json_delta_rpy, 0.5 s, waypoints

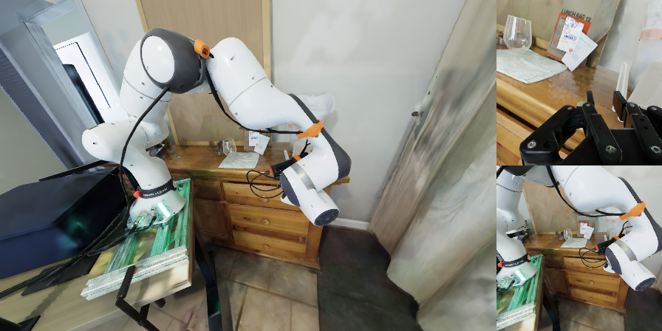R 551 -63 55, 23 97 -4, 94 -21 26, 31. Camera 232 -582 371, 24 86 -46, 94 -32 -10

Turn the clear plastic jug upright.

{"arm": {"position": {"x": 43.6, "y": -21.7, "z": 3.4}, "rotation": {"roll": 1.0, "pitch": 0.9, "yaw": 6.1}}}
